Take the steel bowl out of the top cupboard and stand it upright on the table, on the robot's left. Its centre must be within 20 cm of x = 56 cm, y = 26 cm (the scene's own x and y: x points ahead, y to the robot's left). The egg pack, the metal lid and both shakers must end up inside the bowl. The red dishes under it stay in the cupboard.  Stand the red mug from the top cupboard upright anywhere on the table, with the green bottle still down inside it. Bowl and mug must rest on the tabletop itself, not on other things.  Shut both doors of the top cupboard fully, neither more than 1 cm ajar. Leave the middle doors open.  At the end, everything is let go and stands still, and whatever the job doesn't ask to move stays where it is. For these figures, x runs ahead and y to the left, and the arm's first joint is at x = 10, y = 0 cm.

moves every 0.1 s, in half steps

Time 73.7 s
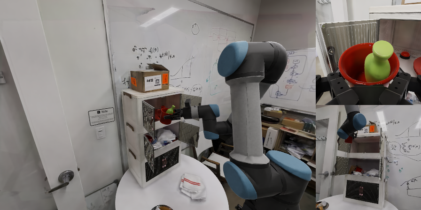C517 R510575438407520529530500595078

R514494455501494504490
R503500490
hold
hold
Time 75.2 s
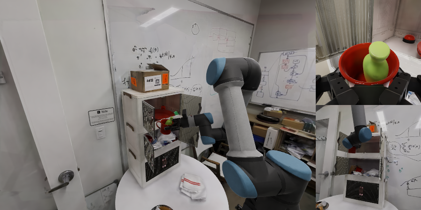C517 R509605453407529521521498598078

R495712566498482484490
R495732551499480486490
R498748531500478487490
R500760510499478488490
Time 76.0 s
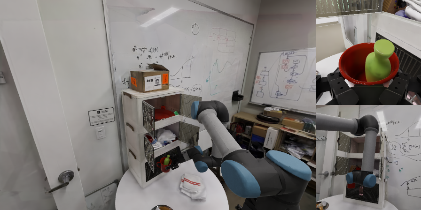C517 R509695454409542494493498600078

R510716410497480500490
R511690404498482501490
R510662406497484502490
R510626416500486503490
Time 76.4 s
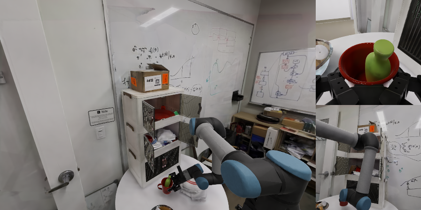C517 R511728437410541483482500598078

R507592435498492501490
R506556458
R502526483
R501506494
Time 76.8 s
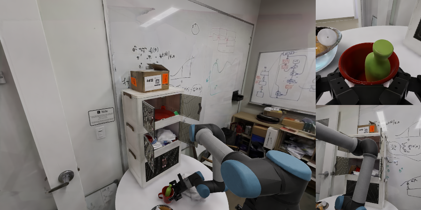C517 R512738430411541481479500598078

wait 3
R500504500
R500506500
R500506500
R502506499
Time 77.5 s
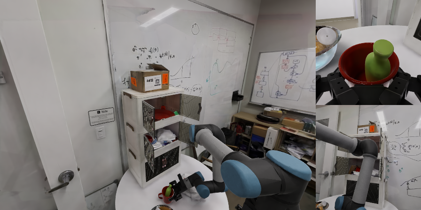C517 R512738430411541481479500598078

R502504499
R500504497
R500504500
R500506500
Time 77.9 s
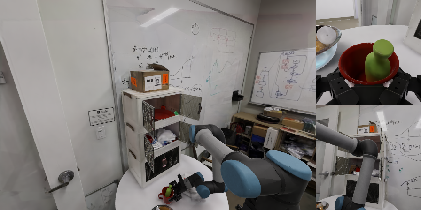C517 R512739430411541481479500598078

R500506500
R500506497
R499504498
R500504500
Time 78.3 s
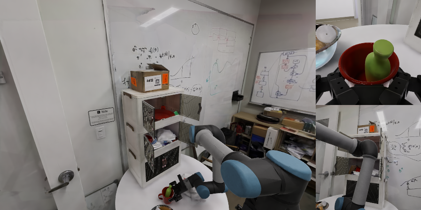C517 R512740430411541481479500598078

hold
R502504499
R500504497
R500504497
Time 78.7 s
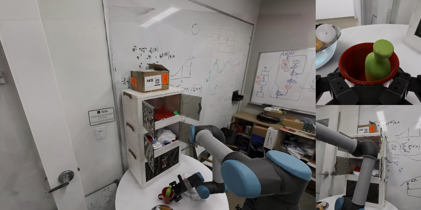C517 R512740430411541481479500598078

R500504500
R500500500
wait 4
R501500502500500500514
R503498500500500500507
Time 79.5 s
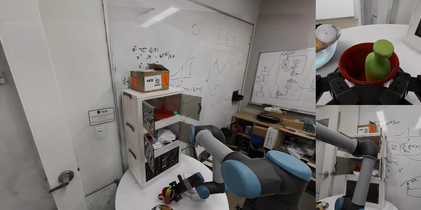C517 R512740430411541481479500598080

R504498502500500500507
R507496502
R516492505
R526486508
